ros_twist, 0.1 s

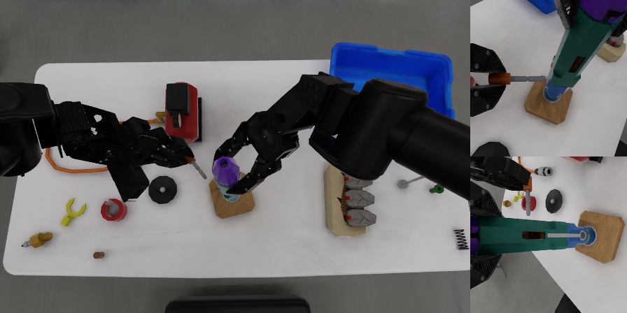R 428 20 249, -37 58 -72, -85 -53 1, 46. L 493 113 175, 5 -57 -82, -57 66 -50, 15. Camera 302 -1 849, 27 1 -96, 0 -100 -1

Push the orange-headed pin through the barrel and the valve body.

right_twist: {linear: {x: 0.000, y: 0.000, z: 0.000}, angular: {x: 0.00, y: 0.00, z: 0.00}}
right_gripper: {position: 0.035}
left_twist: {linear: {x: 0.070, y: -0.118, z: -0.074}, angular: {x: -0.51, y: -0.66, z: -0.26}}
left_gripper: {position: 0.000}
